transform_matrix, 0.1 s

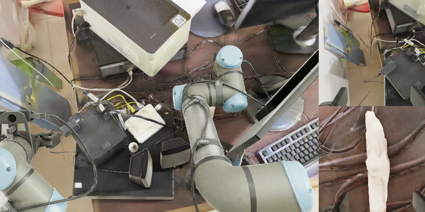R 604 -286 71, 0 0 -100, -28 -96 0, 87. L 370 261 444, 50 3 -87, 1 -100 -3, 87. Camera 82 -57 1462, 33 -1 -94, -4 -100 0
right matrix: 0.959 -0.283 0.001 0.604 -0.283 -0.959 -0.001 -0.286 0.001 0.000 -1.000 0.071; gripper: 0.087
left matrix: 0.868 0.007 0.496 0.370 -0.007 -1.000 0.027 0.261 0.496 -0.027 -0.868 0.444; gripper: 0.087

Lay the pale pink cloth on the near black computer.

right matrix: 0.960 -0.281 0.000 0.603 -0.281 -0.960 -0.001 -0.286 0.000 0.001 -1.000 0.037
